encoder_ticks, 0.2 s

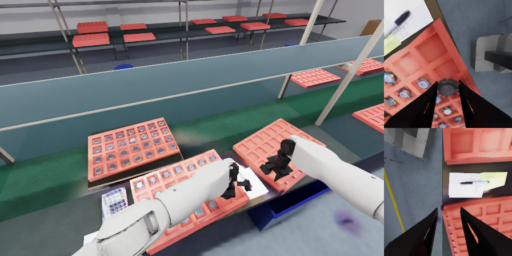R joints -45 -46 61 67 22 7 75, 625 -350 200, -7 9 -99, 92 38 -3, 46. L joints 42 7 -69 -62 -29 42 67, 561 -120 143, 0 -10 -99, -99 10 -1, 43. Torso joints -55. Base. Camera 157 60 948, 74 -1 -68, -1 -100 1
1541,1530,2738,2808,2296,2125,2903,46,2524,2132,1263,1342,1718,2522,2811,43,-55,0,0,2048

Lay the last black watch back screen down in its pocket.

1538,1515,2759,2830,2348,2133,2879,46,2535,2099,1248,1393,1673,2539,2833,32,-55,0,0,2048
